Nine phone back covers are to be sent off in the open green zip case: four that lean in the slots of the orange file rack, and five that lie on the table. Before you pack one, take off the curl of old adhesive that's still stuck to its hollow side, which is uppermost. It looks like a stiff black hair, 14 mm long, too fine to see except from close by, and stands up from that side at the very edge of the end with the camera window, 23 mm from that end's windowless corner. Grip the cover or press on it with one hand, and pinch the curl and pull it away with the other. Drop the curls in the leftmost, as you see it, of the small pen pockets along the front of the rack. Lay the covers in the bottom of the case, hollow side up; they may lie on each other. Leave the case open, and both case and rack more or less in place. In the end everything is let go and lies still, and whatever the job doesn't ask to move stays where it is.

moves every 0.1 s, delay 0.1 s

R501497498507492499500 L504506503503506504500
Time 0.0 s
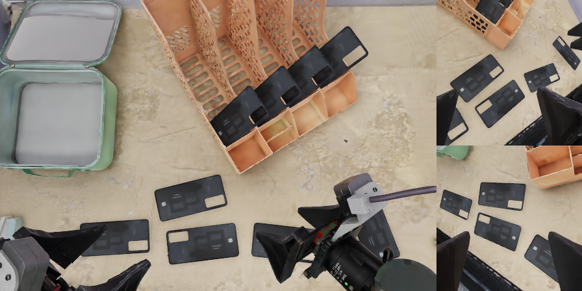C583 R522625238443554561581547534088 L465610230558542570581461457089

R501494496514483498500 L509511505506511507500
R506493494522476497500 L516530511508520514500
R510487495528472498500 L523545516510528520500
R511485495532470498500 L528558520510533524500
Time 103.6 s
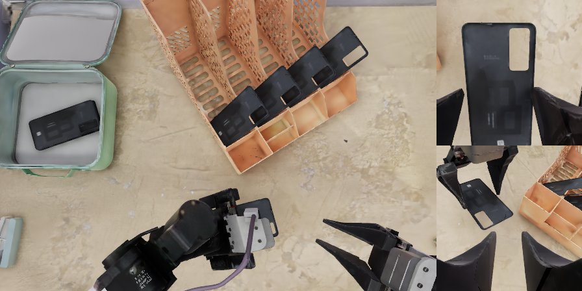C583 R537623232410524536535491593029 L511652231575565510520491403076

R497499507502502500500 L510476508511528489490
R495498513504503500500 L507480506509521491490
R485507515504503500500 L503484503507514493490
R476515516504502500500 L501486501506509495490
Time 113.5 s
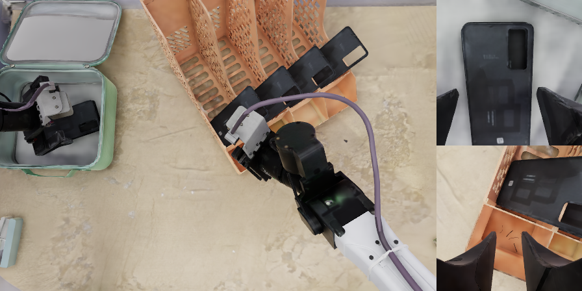C583 R510658270440566545560500580028 L409671286552583520534502406088

R501500498499500499500 L501497498
R502489493498500499500 L503482493496501498500
R504478489496500498500 L505466488494501498500
R499458493498501503500 L504443493497501498500
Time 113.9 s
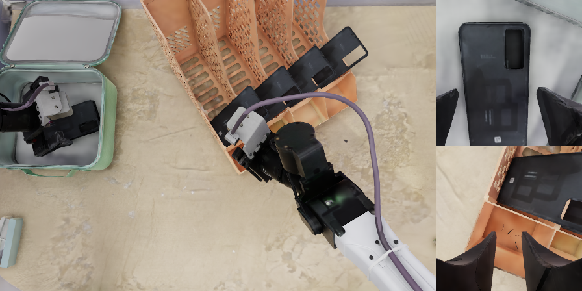C583 R511660268442569542560502580028 L409668285552583518534500406088

R493437501502502510500 L505429496500501498500
R499437511501508521500 L515435494503502497500
R507446519498513529500 L526445491505503494500
R520461526493518534500 L543464478503505490500
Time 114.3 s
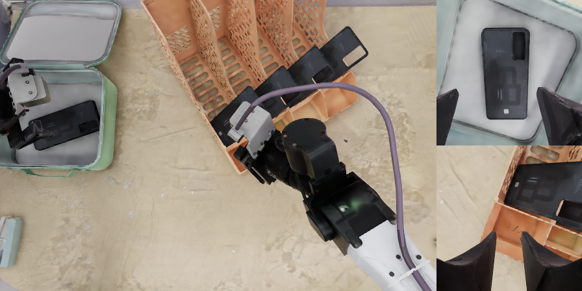C583 R511647270436563544563510577028 L410649286551583522534505406088

R525471529490521537500 L555477473501507487500
R524477525489520538500 L562486468500507485500
R521476523491519538500 L561487473502507485500
R517475522494516534500 L559486477504506484500
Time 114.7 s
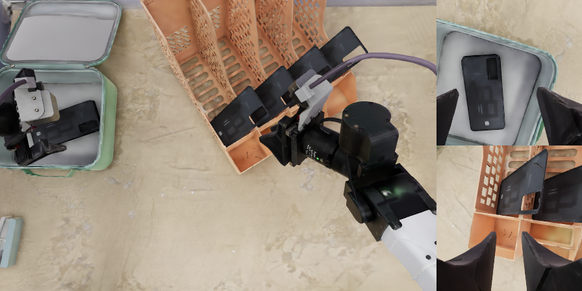C583 R521645278431551552572537559028 L424642277559579518528502404088

R514477520495514530500 L558483480505506484500
R509482519497512524500 L558483480505506484500
R506489517497510520500 L559484480505506484500
R498499515498507513500 L556485480504505485500
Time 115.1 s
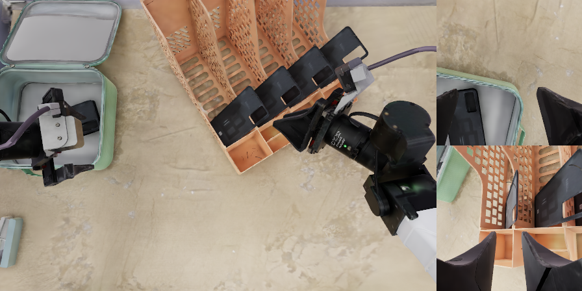C583 R526641284429537560568559544028 L441638268568572516521502402088

R492504514500505509500 L552486482504505486500
R486507514501503506500 L541489487503504488500
R482508514502502504500 L532493491502503489500
R481507512503502502500 L521497496501502491500
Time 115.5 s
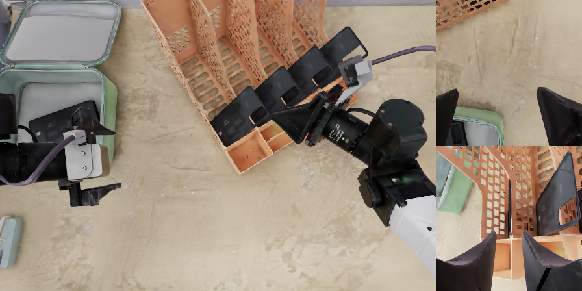C583 R525644287429534562565566538028 L455633260575565513515503401088

R483503511504502501500 L514500499500501493500
R487497512506502501500 L509501501500501495500
R490494513507503502500 L507501502500501495500
R490495512506502502500 L506501501500501495500
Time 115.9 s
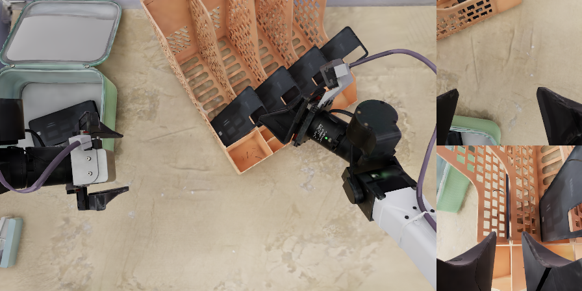C583 R520649287428535561564567537028 L458633259577563513515503401088

R489496511505502501500 L506501501500501495500
R492494509505502501500 L506501501500501496500
R494491509505502501500 L505501501500501496500
R497488510506502502500 L504500502
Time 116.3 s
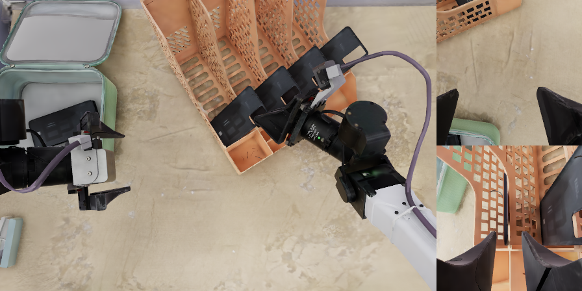C583 R518652287428535560564567537028 L459633259578561513515502401088

R498488510506502502500 L502501501
R498488510505502501500
R498489509505502501500 L500502500
R498491508504502501500 L499503500
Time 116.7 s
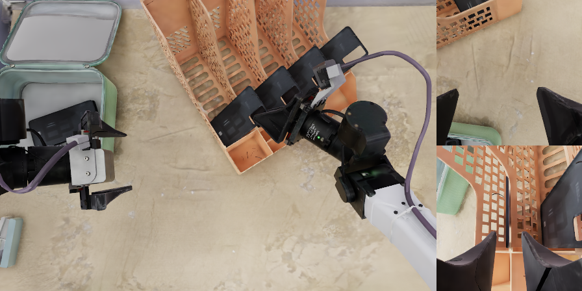C583 R518651288428534561564567538028 L459632260580559513514503401088

R498491507504502501500 L499503500
R498493505 L499503500
R498496502 L500503500
L499503500
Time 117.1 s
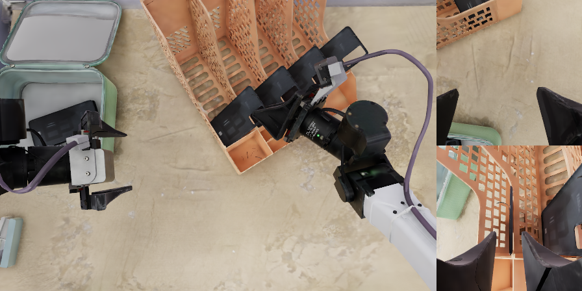C583 R517649290429531563564566540028 L459632260580559513514503401088

L499503500
L499503500
L500502500
L500502500
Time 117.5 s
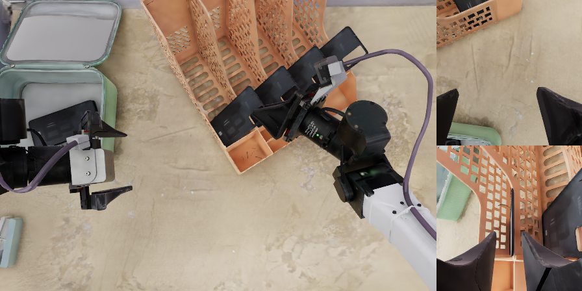C583 R517648290429530564564566540028 L459632260580559513514503401088

hold
hold
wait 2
R500501499499499500472
R500501499499499500472
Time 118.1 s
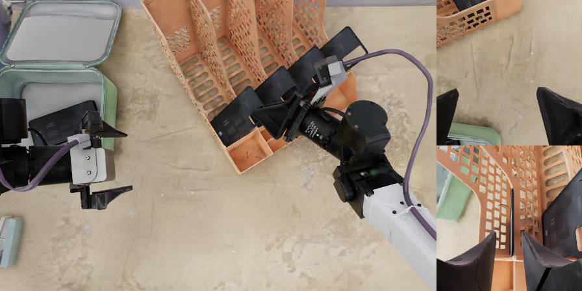C583 R517648290429530564564566540023 L459633260580559513514502401088

R501501500499500500483
hold
hold
hold
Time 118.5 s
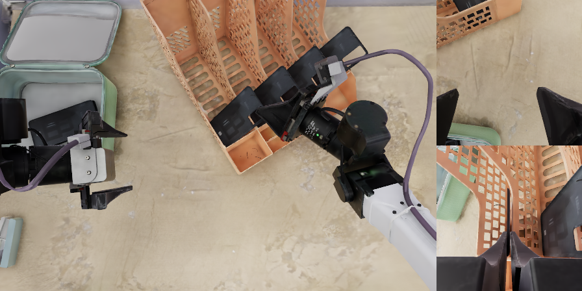C583 R517649290430531564564566539003 L459633260580559513514502401088

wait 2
R500501497498499500499
R501501495496498499499
R505487497495498499499
R507474499495499499499
R507457498497499499499
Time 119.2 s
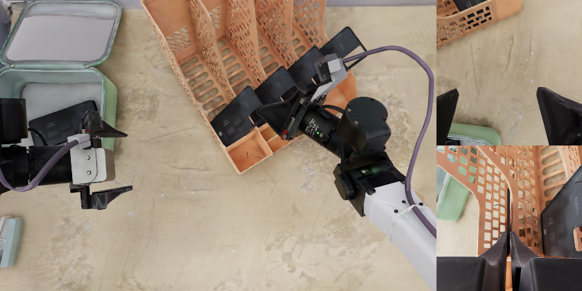C583 R518648291430533563565566537003 L459633260580559513514502401088

R507441496
R506430498503500501498
R507427500505501502498
R508443492504507505498
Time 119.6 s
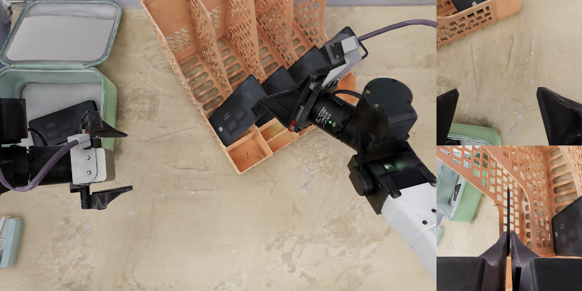C583 R518632292429533562564567538003 L459633260580559513514502401088

R508459484502513507498
R508484462498520510498 L501499500
R506502447496525512498 L503499500
R504513437496527513498 L515494497502501497500
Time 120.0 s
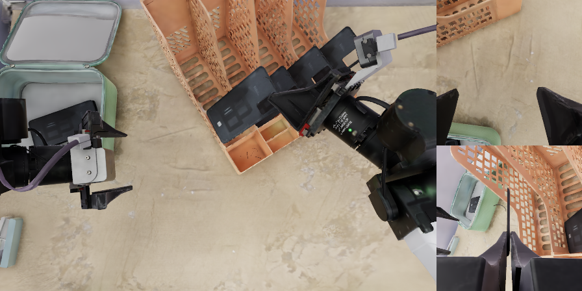C583 R520621285434528569563571532003 L459633260579559512514502401088

R505510440498530514498 L525489494503501494500
R510505447500533515498 L542483485504503490500
R513505449500534515498 L553473478506504487500
R513506452500532514498 L560465473507505485500
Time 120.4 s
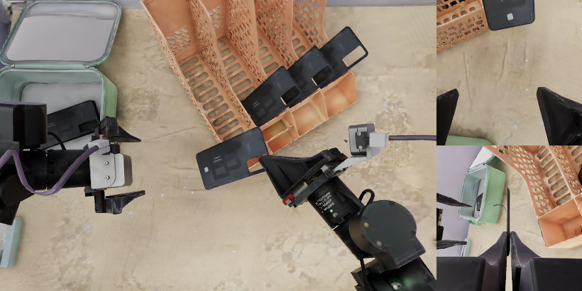C583 R517627261445528579560578514003 L467634256581558509511501401088

R513508455500530513498 L562463472507506483500
R513509464500525511498 L556466476506505484500
R513512471499521508498 L551471480505504485500
R515512484499517505498 L543479488505503487500
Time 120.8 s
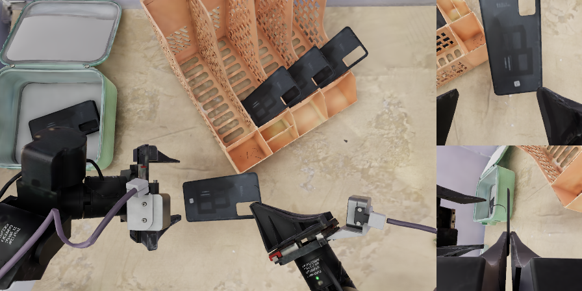C583 R513627243455522587551586505003 L485628246587549505504505400088

R515512492499514502498 L539486493505501489500
R516513499499511499498 L532494498504500492500
R515515502499509498498 L528500501504499494500
R514515502499507497498 L521500504504499496500
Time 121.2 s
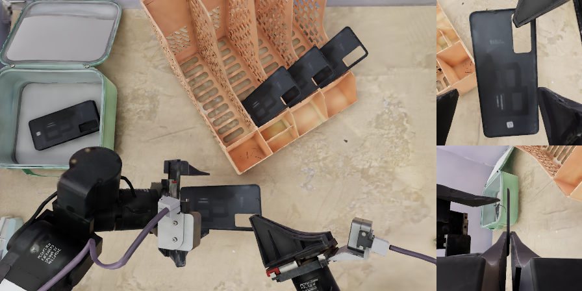C583 R514626239461519590547588501003 L496628241590543502500505400088

R512515501499505497498 L516502505503499497500
R510515500499504497498 L509500506502498498500
R510515500499504497498 L505500506
R509512500500504497498 L502498505
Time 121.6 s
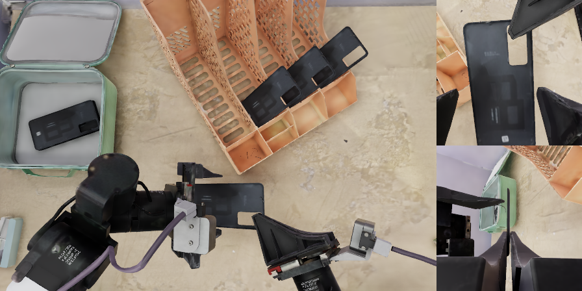C583 R516628240464521591548588499003 L501630241591541502499506400088

R505505500 L502497505
R502500500 L502498504
R500498501 L502498504
R500498501 L501498503
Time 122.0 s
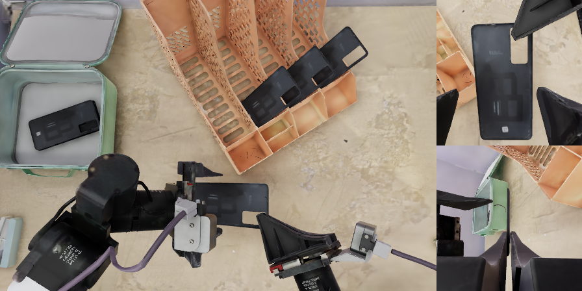C583 R517630240467522592549587497003 L501629241591541503500506400088

R499498500 L501498502
hold
hold
hold
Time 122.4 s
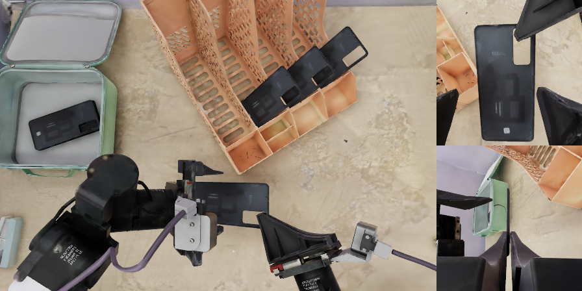C583 R517630240467521592549587498003 L501629242591540504501507400088

hold
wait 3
L502505498498500502500
L504510497496499503500
L504510497495499503500
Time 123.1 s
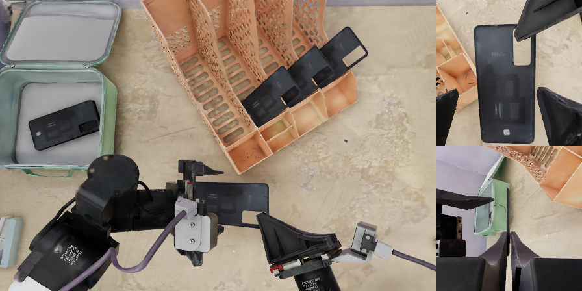C583 R517629240467520592549587498003 L502629242591540504501507400088

L504512497495500503500
L503512499495500503500
L502510499496500502500
L503509499497500502500
